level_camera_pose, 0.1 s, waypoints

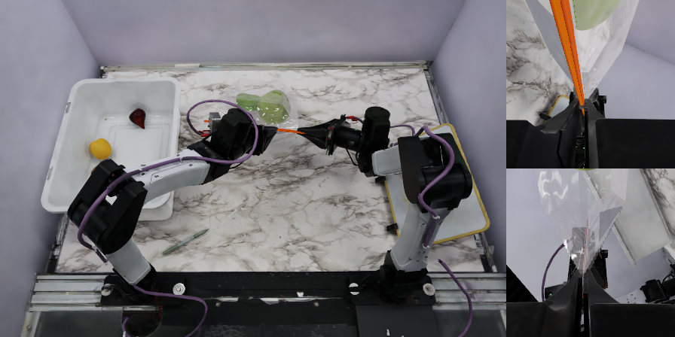R 121 813 577, -88 14 44, -11 86 -50, 3. L 30 796 568, 40 50 77, 11 -86 50, 7. Camera 970, -1 87 50, 100 2 0
R530703394412514544489586450003 L507699392540550577511414550007

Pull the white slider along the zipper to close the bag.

R531704395413514547488586450000 L509698392542548577512413548000
